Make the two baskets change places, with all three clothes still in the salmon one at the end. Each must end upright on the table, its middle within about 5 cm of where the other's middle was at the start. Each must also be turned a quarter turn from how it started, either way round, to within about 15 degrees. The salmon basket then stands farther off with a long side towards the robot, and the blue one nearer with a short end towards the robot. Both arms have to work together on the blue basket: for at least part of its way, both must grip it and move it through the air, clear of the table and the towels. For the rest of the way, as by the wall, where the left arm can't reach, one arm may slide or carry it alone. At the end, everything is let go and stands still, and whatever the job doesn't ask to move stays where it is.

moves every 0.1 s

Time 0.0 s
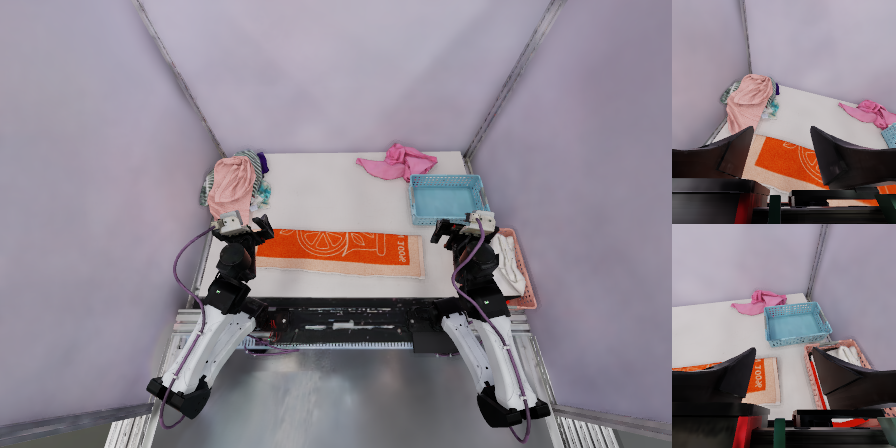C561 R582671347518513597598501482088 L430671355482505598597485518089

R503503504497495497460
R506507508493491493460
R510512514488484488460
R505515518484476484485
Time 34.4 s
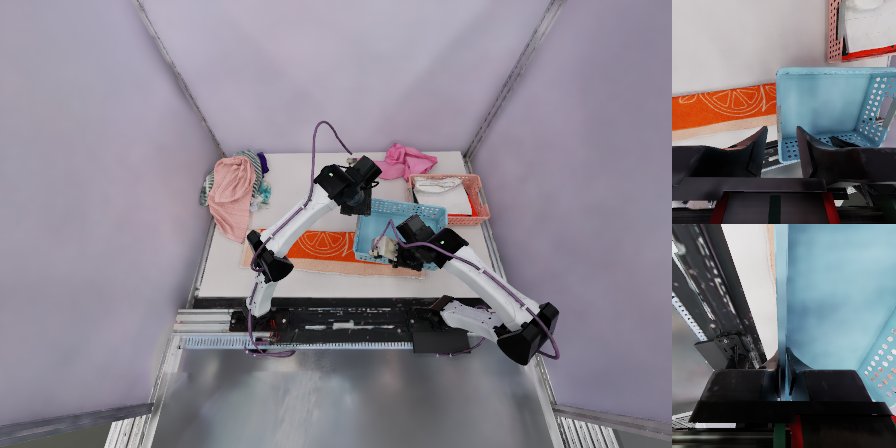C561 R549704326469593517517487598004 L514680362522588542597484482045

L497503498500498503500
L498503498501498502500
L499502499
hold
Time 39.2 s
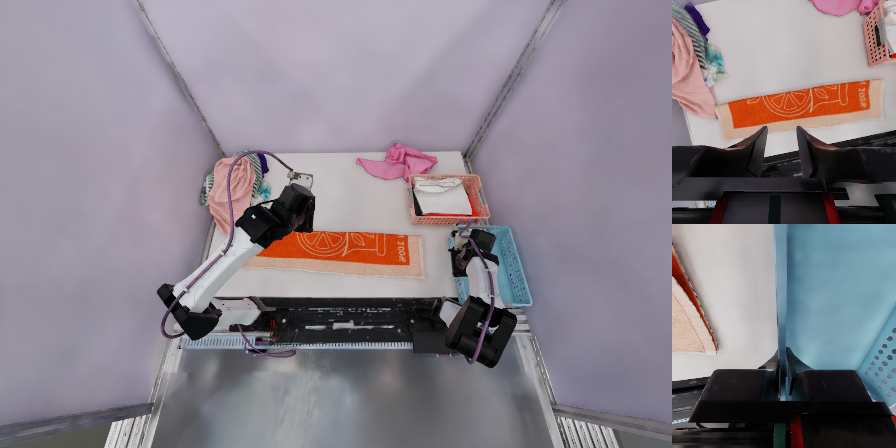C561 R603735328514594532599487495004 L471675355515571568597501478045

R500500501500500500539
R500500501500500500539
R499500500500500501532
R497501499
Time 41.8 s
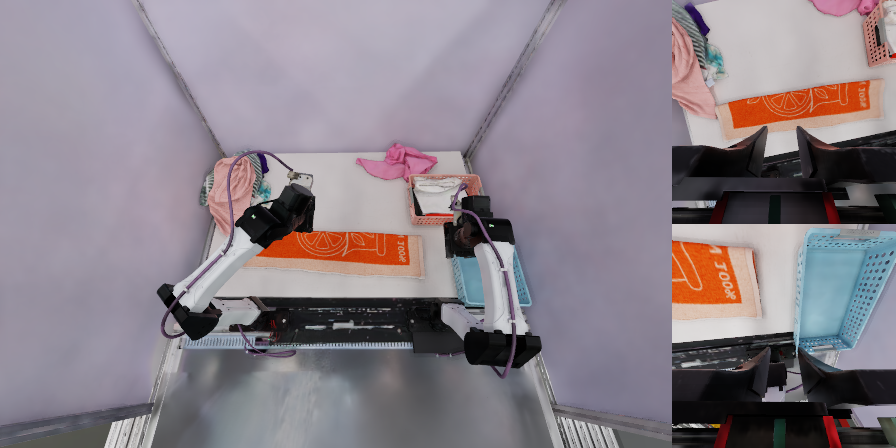C561 R588694330514594531599487495041 L471675355515571568597501478045

R501496501
hold
hold
hold
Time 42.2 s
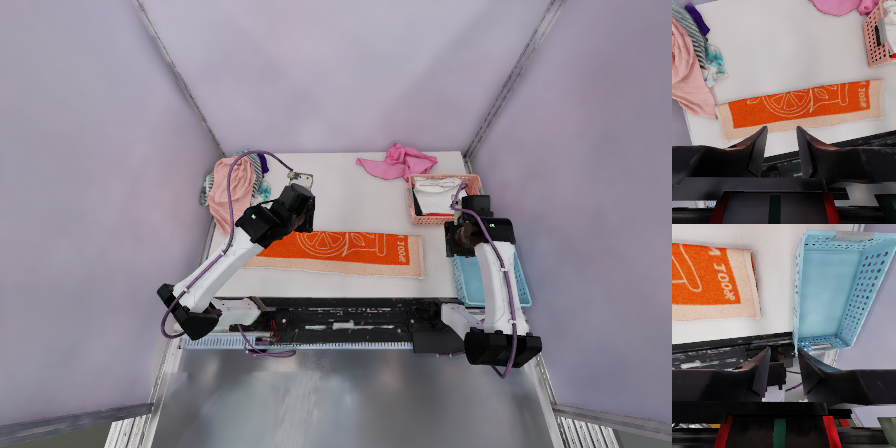C561 R588693330515594531599486494041 L471675355515571568597501478045

hold
hold
hold
hold
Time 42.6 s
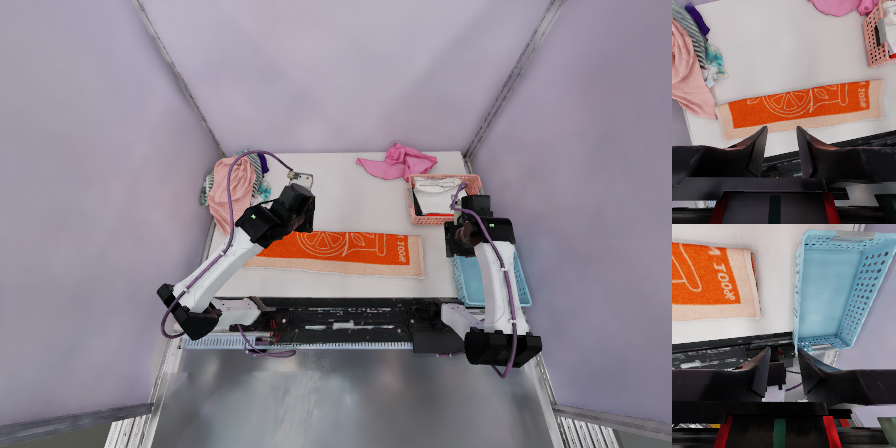C561 R588693330515594531599486494041 L471675355515571568597501478045

hold
hold
hold
hold
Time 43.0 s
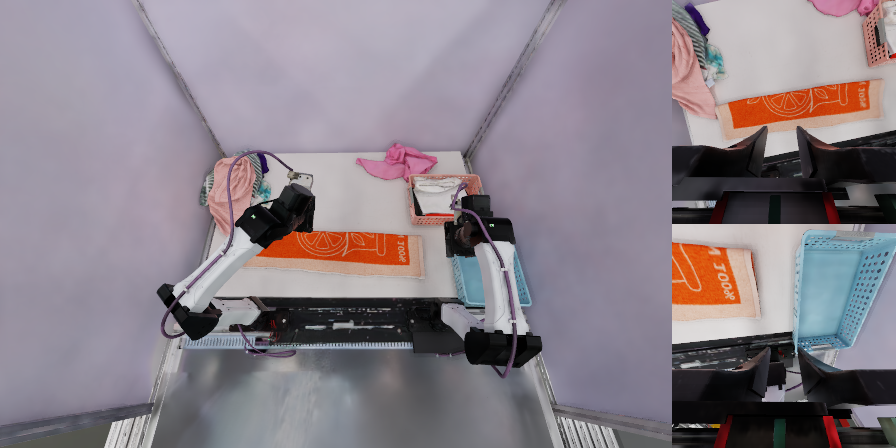C561 R588693330515594531599486494041 L471675355515571568597501478045

hold
hold
hold
hold
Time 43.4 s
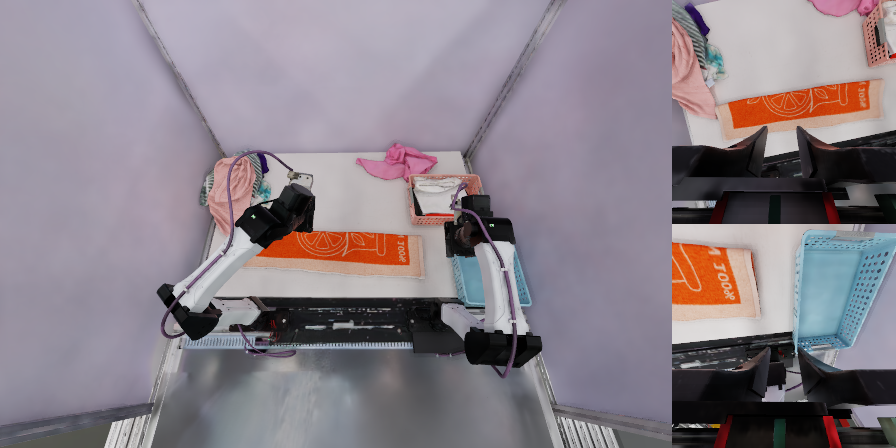C561 R588693330515594531599486494041 L471675355515571568597501478045

done
